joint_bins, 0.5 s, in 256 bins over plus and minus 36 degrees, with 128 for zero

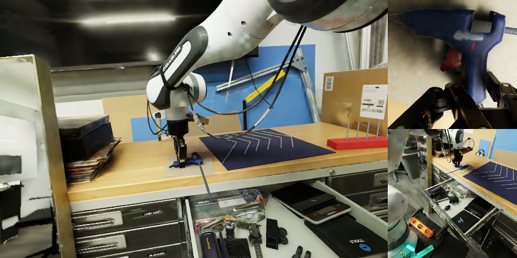R joints 16 45 0 -76 0 121 -70, 713 202 18, 0 0 -100, -100 8 0, 31. Camera 73 357 298, 92 -31 -23, -33 -94 -7

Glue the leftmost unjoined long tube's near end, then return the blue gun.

128 118 128 133 128 113 128 0
